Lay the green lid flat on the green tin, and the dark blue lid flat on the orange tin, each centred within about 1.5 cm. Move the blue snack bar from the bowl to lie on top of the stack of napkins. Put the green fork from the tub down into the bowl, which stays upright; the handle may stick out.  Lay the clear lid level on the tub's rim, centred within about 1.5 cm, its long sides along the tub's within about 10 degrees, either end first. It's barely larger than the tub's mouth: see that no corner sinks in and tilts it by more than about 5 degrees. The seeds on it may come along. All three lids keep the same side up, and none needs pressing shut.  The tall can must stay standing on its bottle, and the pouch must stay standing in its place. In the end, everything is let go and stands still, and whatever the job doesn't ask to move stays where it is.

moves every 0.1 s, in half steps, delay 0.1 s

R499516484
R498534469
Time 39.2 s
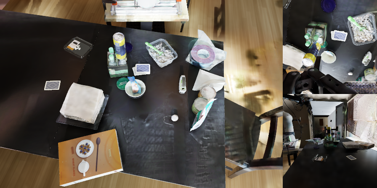C563 R506620469485595472596520517088e512572606

R497550448502498499500
R497560434506496498500
R493562424511494494500
R491562417516494492500
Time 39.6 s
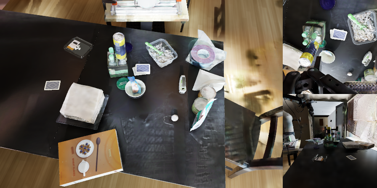C563 R506627462486595473596519519088e512567599

R489558413521492489500
R493552410525490487500
R498548406530490483500
R503548402532490481500
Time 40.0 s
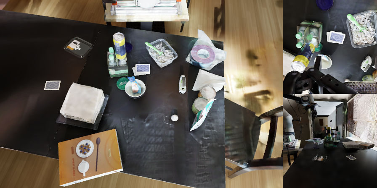C563 R504637452492598483596512524088e511557582

R504548399533490480500
R503550402536490481500
R504550406537490483493
R504548406535490484493
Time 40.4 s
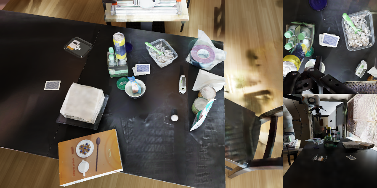C563 R504645440500600498596500529086e509551558

R504548406531490485492
R504548406527492487500
R505548408521492489495
R505548408518490492500
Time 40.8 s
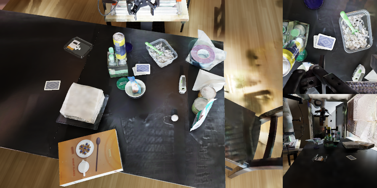C563 R504654428506599511594491532077e509551536

R508550411513490494494
R510550412509490495500
R510554416507490496484
R507556420503490497487
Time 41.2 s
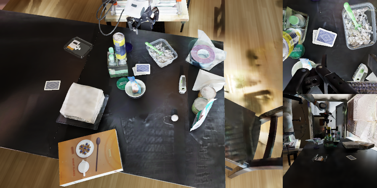C563 R505662417507599516593488536067e510555519

R498558420503490497490
R491560418501490497500
R486560416499492498500
R479562414499492498500
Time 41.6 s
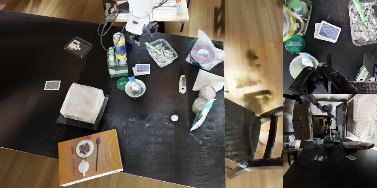C563 R504672407506598518591487540057e510561507

R473562414499494498500
R471562413499494496500
R471564413499494496500
R471564413499494496500
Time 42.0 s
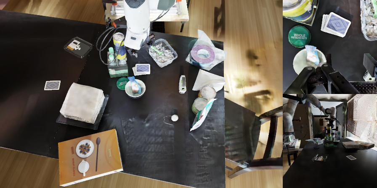C563 R500681398506598518590487542057e510569496

R473566414499494496500
R474568416499494496500
R477570419499494496500
R479570425499494496500
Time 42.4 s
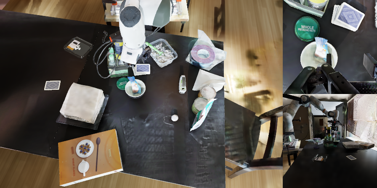C563 R496691388505598518588487545057e508579486

R486552441
R492548450
R494542458
R496538463
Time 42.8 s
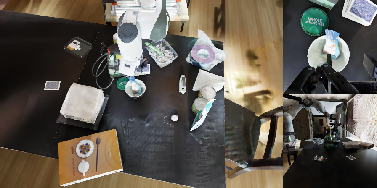C563 R493700382504598518588488546057e507588480

R497534467
R500530475
R501526478
R502522482
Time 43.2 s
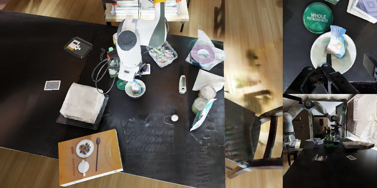C563 R492705380504598519588488546057e507592477

R503518484
R503518484
R501518485
R502516487
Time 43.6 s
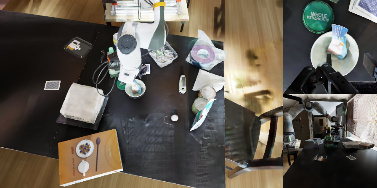C563 R492708379504598519588487546057e506595476

R502512487
R504506486
R504502486
R504500486
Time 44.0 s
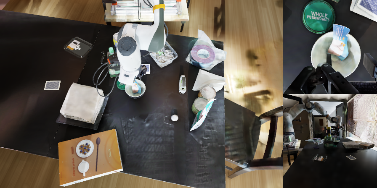C563 R492710379504598519588487546057e506596475

R504500488
R502500489
R501500491
R500502494
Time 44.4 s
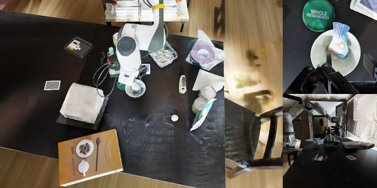C563 R493709378506598518587486547057e506596475

R501502496
hold
hold
hold
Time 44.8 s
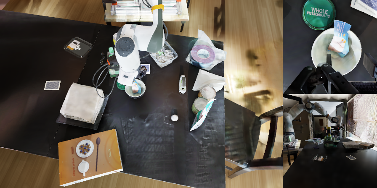C563 R493710377506598518587486547057e505597475

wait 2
R499518503500498500500
R499536503502496499500
R497556505501494497500
R497570503503492497500
R496568501503494495500
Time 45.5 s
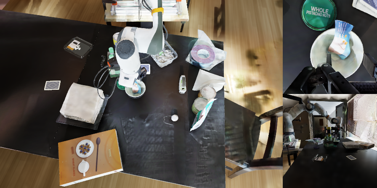C563 R493716378507598519586485549057e505600474

R497562499501494496500
R497552499
R500542500
R502526499
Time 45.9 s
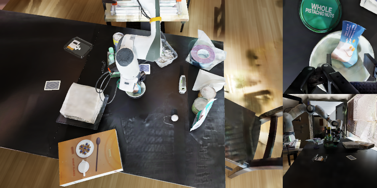C563 R492725379508598519585483551057e504605472

R503520501
R503518501
R501518502
R501516502
